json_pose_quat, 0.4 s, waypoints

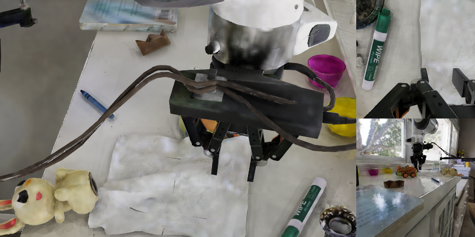R 510 -160 41, -2 3 -100, -89 45 3, 40. Camera 333 -595 487, 19 76 -62, 97 -24 0
{"arm": {"position": [0.510, -0.160, 0.041], "rotation": [0.000, -0.523, 0.852, 0.016], "gripper": 0.040}}

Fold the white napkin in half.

{"arm": {"position": [0.522, -0.170, 0.040], "rotation": [0.000, -0.549, 0.836, 0.000]}}
